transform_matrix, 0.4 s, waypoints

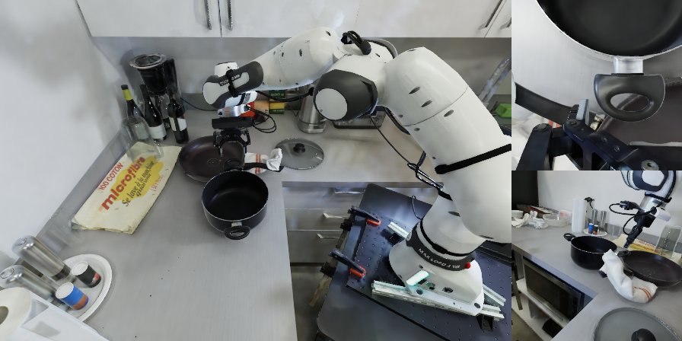R 694 -95 145, -17 22 -96, 80 60 0, 89. Camera 225 505 760, 38 -63 -68, -86 -52 0
matrix: -0.575 0.801 -0.167 0.694 0.770 0.598 0.220 -0.095 0.276 -0.002 -0.961 0.145; gripper: 0.089

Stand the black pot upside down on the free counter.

matrix: -0.574 0.802 -0.167 0.684 0.772 0.597 0.218 -0.078 0.274 -0.004 -0.962 0.079
